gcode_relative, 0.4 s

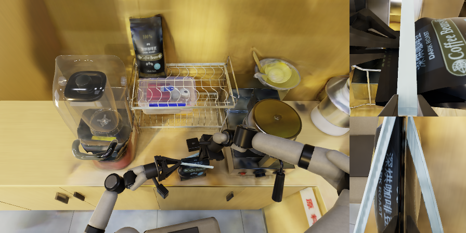R 394 -97 142, -8 42 -91, 100 0 -9, 6. L 389 -3 139, 13 -99 -8, -10 7 -99, 13. Base. Camera 115 68 916, 53 -10 -84, -18 -98 1

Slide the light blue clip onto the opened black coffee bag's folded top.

T1 G91 G1 X-0.8 Y4.7 Z6.5 A0.6 B0.2 C1.3 S19.1
T2 G91 G1 X0.3 Y0.1 Z0.3 A0.0 B0.0 C0.0 S0.0
